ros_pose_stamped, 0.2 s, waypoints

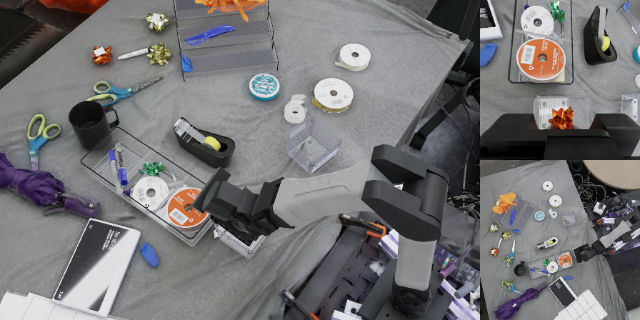R 344 53 75, 48 -24 -84, 0 -96 27, 29. Camera 55 479 1151, 32 -43 -85, -80 -59 0
pose: {position: {x: 0.3441, y: 0.0534, z: 0.0750}, orientation: {x: 0.960, y: 0.034, z: 0.246, w: 0.133}}
gripper: {position: 0.0286}

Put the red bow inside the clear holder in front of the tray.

pose: {position: {x: 0.3405, y: 0.0483, z: 0.0639}, orientation: {x: 0.961, y: 0.035, z: 0.232, w: 0.148}}
gripper: {position: 0.0235}
